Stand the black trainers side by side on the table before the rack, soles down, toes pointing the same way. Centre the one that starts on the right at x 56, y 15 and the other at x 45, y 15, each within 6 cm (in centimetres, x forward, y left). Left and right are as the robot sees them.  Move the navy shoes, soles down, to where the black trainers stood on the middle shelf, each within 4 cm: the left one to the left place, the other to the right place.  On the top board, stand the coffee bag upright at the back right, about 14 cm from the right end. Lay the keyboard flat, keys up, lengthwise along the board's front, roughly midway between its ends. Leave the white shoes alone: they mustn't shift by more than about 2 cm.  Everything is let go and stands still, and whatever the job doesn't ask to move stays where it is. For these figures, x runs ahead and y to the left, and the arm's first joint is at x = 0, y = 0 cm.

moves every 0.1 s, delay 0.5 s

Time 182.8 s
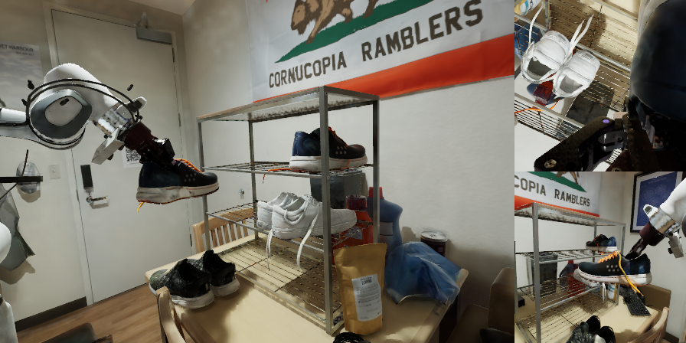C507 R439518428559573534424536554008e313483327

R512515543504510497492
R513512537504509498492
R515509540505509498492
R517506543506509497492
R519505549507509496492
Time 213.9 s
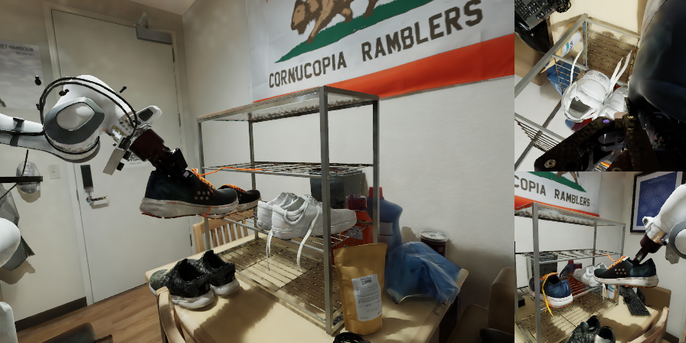C507 R452526415565574515437543565007e312480339

R515505545505502497492
R517504547505502497492
R518504549505502496492
R520504554506503495492
R518503545505502496492
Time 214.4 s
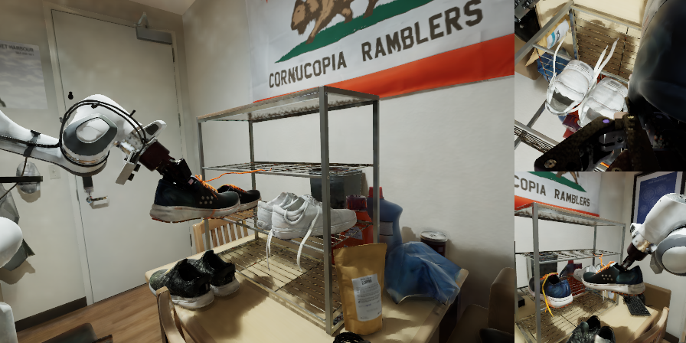C507 R452532428568572515440543567007e316477346

R522503546505502496492
R525502547505501496492
R528501550506501495492
R532502552506501495492
R536502552505500496492
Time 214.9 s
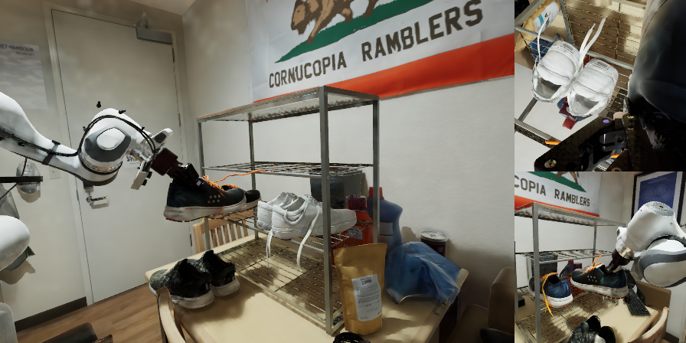C507 R455536445573567517445542572007e321474360

R534501546505500497492
R538500543504500498492
R540501542503500499492
R541503539
R540504535502500499492
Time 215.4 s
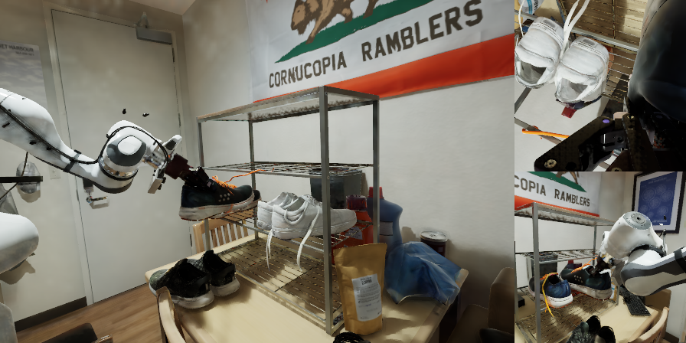C507 R462538458577561518449542575007e327474375

R532501527
R526502522503499499492
R521503520503499499492
R519504518504499499492
R517502516504499498492
